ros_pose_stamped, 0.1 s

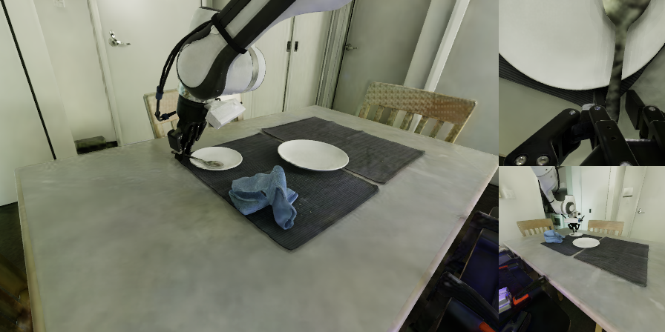R 778 225 22, 26 12 -96, -44 90 0, 27. Camera 214 506 320, 65 -60 -47, -66 -75 6
pose: {position: {x: 0.7780, y: 0.2248, z: 0.0218}, orientation: {x: -0.223, y: 0.964, z: 0.031, w: 0.144}}
gripper: {position: 0.0274}

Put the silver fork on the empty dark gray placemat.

pose: {position: {x: 0.7800, y: 0.2239, z: 0.0212}, orientation: {x: -0.228, y: 0.961, z: 0.036, w: 0.151}}
gripper: {position: 0.0248}
